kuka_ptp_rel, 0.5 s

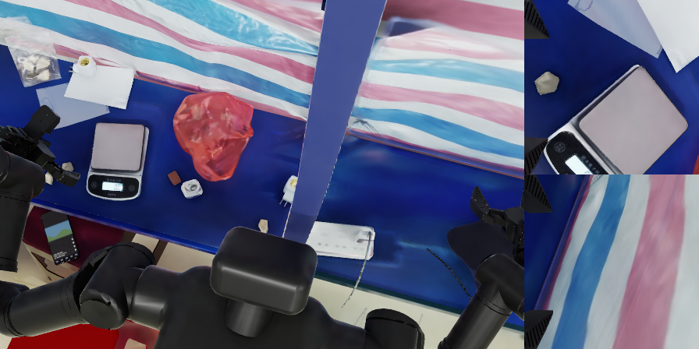R joints 3 -24 -34 -121 10 57 68, 483 -447 166, 75 29 -59, 38 -93 2, 108. L joints 31 51 40 -108 -10 52 -78, 295 563 52, 24 -14 -96, -50 -87 1, 108. Camera -104 -54 1572, 31 9 -95, 27 -96 0

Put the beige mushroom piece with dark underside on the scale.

L: PTP_REL {A1 0.02, A2 0.89, A3 -0.45, A4 0.36, A5 -0.15, A6 0.49, A7 0.28}
L: GRIP(105.5)
